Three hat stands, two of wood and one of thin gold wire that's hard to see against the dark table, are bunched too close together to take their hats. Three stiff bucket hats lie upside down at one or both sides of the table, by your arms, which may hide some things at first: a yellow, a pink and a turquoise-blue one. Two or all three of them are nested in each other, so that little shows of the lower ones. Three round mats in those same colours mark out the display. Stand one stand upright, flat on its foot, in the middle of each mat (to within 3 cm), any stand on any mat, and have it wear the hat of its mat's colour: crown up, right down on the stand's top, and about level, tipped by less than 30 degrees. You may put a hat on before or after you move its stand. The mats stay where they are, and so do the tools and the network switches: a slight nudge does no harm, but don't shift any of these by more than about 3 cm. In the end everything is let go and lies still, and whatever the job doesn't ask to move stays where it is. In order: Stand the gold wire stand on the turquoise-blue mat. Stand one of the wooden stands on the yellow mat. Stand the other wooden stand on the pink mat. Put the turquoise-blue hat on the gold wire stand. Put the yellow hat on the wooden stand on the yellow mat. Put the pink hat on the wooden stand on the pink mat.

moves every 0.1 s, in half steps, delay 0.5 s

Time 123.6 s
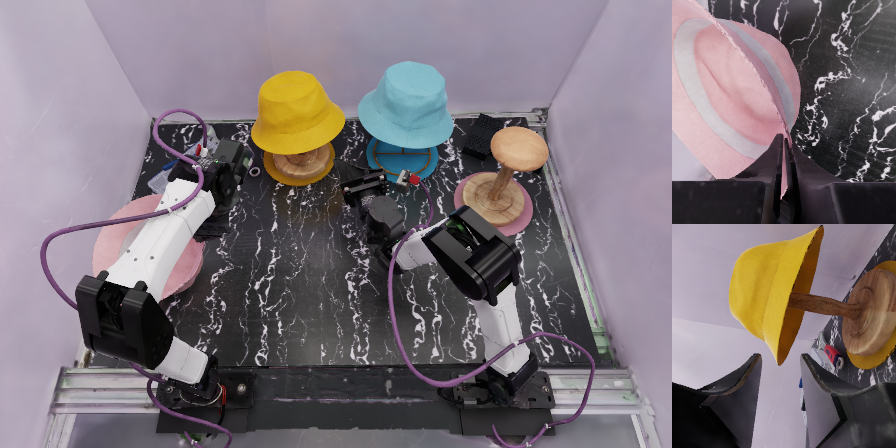C560 R499697407473488596514598516034 L425694359452584526587543522001

R570492462482498457500 L597444523525504452500
R572498459482498457500 L600442526526504450500
R567504459482498457500 L598442529526506450500
R571504457482496457500 L603436535529506450500
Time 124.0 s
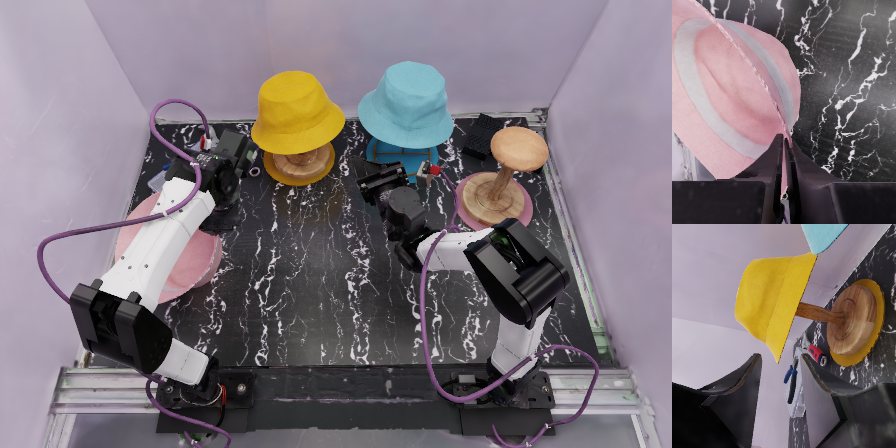C560 R509691402473498596529595510034 L434688360464588533593529522001

R572504456482496457500 L608432539532506446500
R570510455481496459500 L606430538530506448500
R571508450479498460500 L609426540532506446500
R572508449479498460500 L611422541531508444500
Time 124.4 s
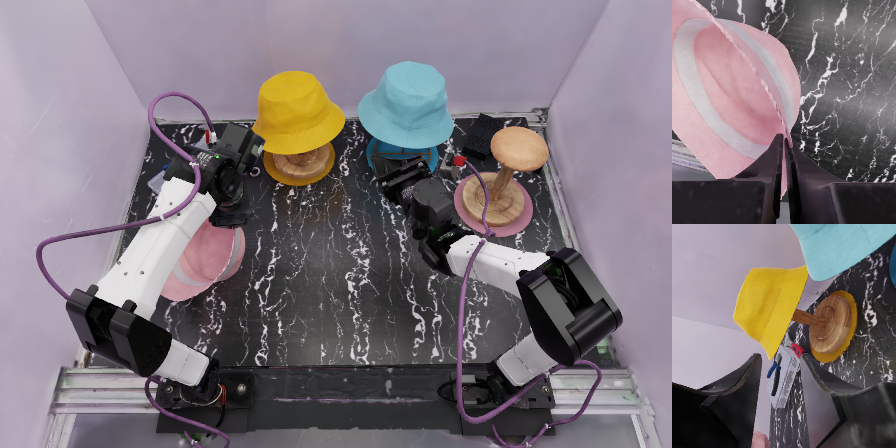C560 R521684397474506596542590505034 L444684361478590539596513523001

R570510452479498460500 L609420540533508445500
R571500450481498461500 L612416540531508444500
R572492449484496461500 L614410541531508444500
R570480447485496462500 L614404541532508442500
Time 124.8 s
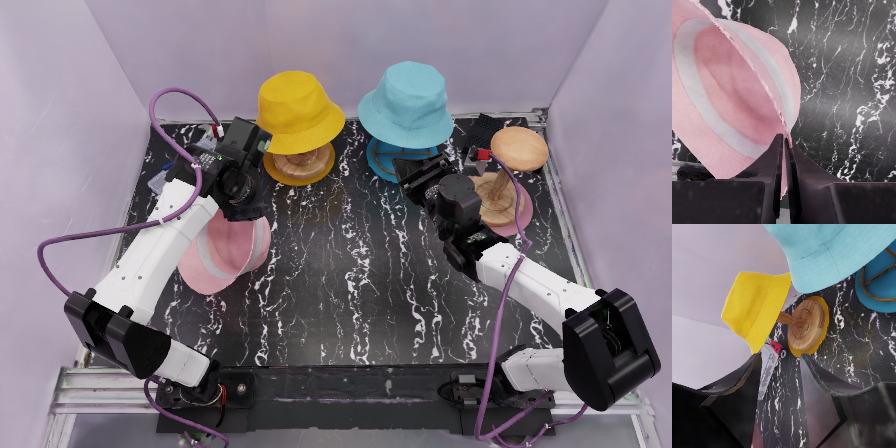C560 R532679391476514596555583502034 L454680364492589546597497523001

R572470446489496465500 L615402542532510442500
R570468445489496465500 L617402540532510442500
R570472442487496463500 L617400540532510442500
R569474439487496463500 L618394542532510442500
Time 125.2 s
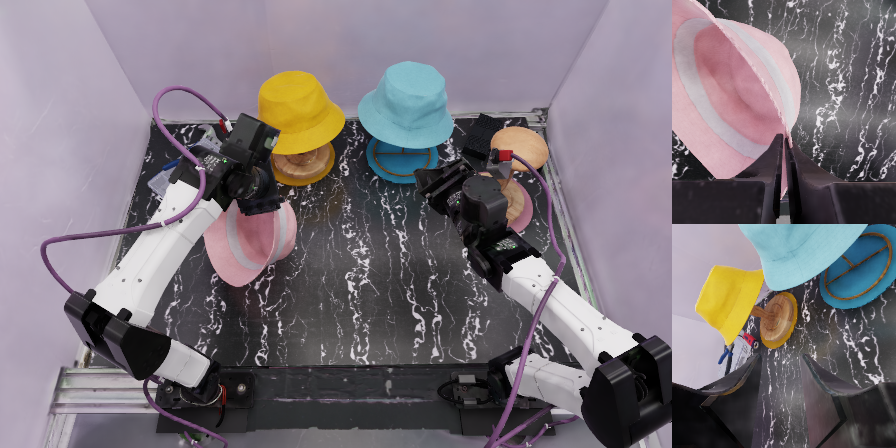C560 R542678383479525595567574495034 L464677366506585552595480522001

R569474436486496465500 L618392542531512441500
R569474436486496465500 L618390542531512441500
R568474433486498465500 L623390542531512441500
R564474433484496464500 L624390541530514442500
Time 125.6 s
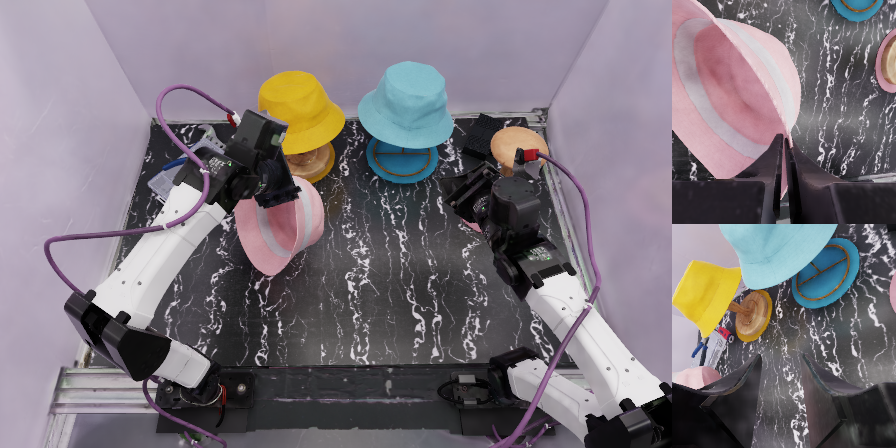C560 R554674375484532593577563492034 L475671369520578559590462519001

R562476429484496464500 L623386538531514441500
R558476431486496465500 L622380537532514439500
R536486450489496475500 L595392529528512448500
R532486449489494475500 L596388528528514448500
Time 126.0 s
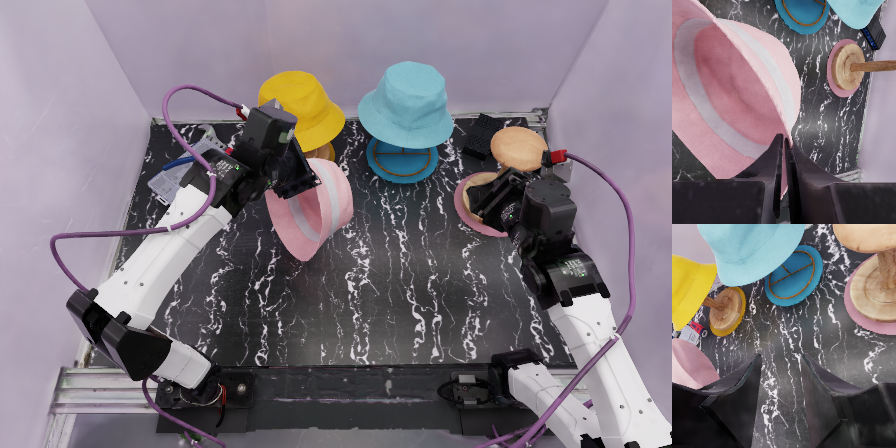C560 R565669366491538592585551488034 L486664373533568566582445515001

R533482452490494476500 L596388525526514450500
R528482466491496481500 L609380527530514445500
R515482476495496486500 L593390518527516453500
R498488489499492492500 L593384518529516450500
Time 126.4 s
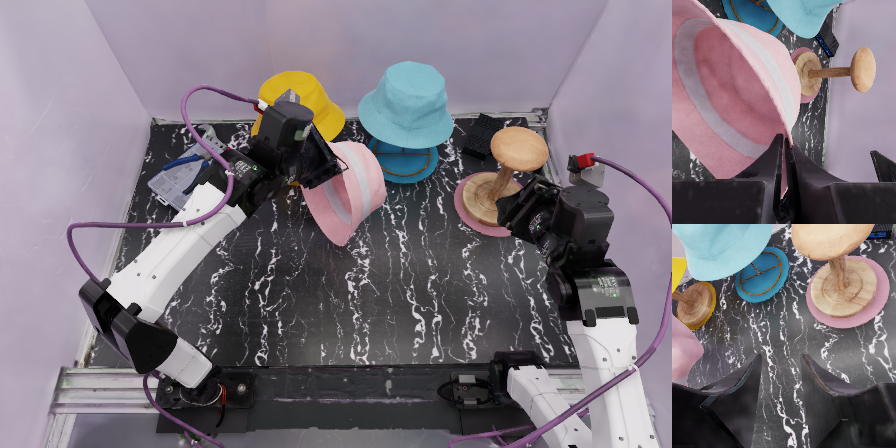C560 R577664356500543590592536483034 L500658377545555570571430509001

R495490494499494494500 L589380518529514450500
R495486496501494496500 L602368520532514442500
R497486498 L586380511529514450500
R497486500 L587378514530514448500
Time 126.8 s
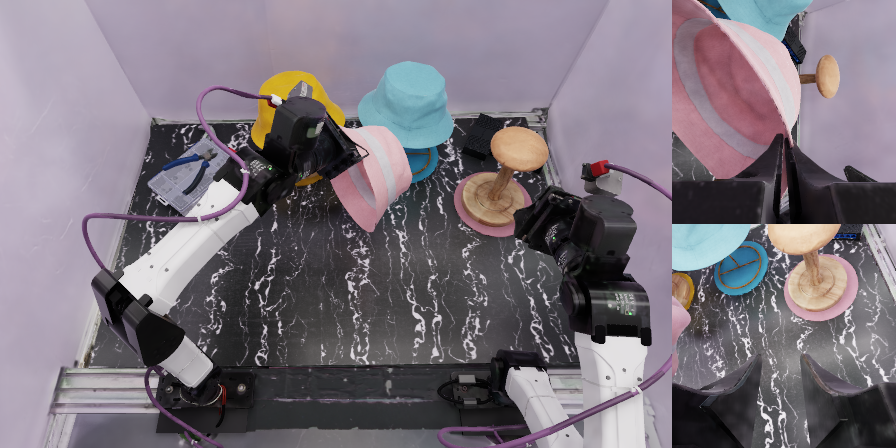C560 R581663351504546589594529481034 L508654381551547572562422506001

R499488502 L578376512530514448500
R500496503 L593368515534514443500
L603368515535514439500
L581378507530514448500
